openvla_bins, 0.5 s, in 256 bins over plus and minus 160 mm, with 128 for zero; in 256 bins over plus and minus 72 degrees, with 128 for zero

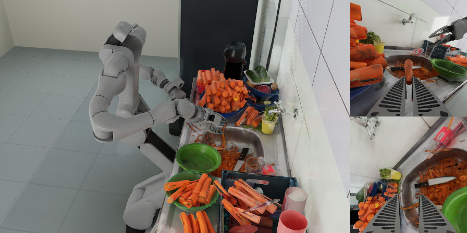R 234 51 1791, 65 28 71, -29 95 -11, 50. L 109 -36 2095, 65 61 -44, -68 21 -71, 14. Base. Camera 1344, 0 -83 -56

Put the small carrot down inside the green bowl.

128 125 129 129 128 128 106 161 161 33 107 100 132 0 128 128 128
